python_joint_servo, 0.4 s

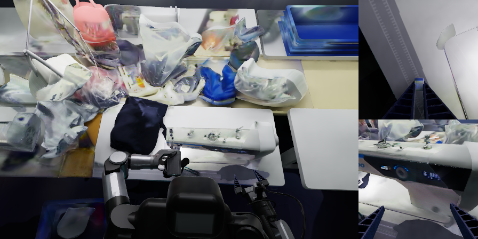R joints 65 -45 -12 -138 6 -15 -46, 240 -311 221, 92 27 -29, 28 -96 0, 103. L joints -63 36 -76 -107 55 91 -65, 282 94 40, 7 19 -98, 93 -37 0, 14. Camera 61 6 1283, 41 3 -91, 3 -100 -2
right.servo_j([1.139, -0.791, -0.210, -2.410, 0.104, -0.256, -0.807])
right.gripper.move(0.103)
left.servo_j([-1.100, 0.623, -1.322, -1.860, 0.958, 1.587, -1.142])
left.gripper.move(0.014)

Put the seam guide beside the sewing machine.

left.servo_j([-1.128, 0.470, -1.337, -1.788, 0.944, 1.627, -1.202])
left.gripper.move(0.000)
